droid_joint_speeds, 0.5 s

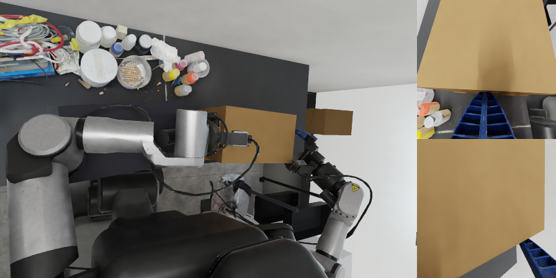R joints 40 -59 -44 -89 66 -67 -49, 234 -547 170, 59 31 -74, 79 -4 61, 102. L joints -65 18 -58 -106 -122 -65 -90, 260 -218 187, 0 -68 -73, -100 0 0, 0. Camera 299 199 885, -7 -49 -87, 4 -87 49

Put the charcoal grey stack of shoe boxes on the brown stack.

[0.02, 0.02, 0.00, -0.08, 0.00, 0.01, 0.04, 0.00, 0.00, -0.05, 0.00, 0.02, -0.03, 0.02, -0.02, 1.00]
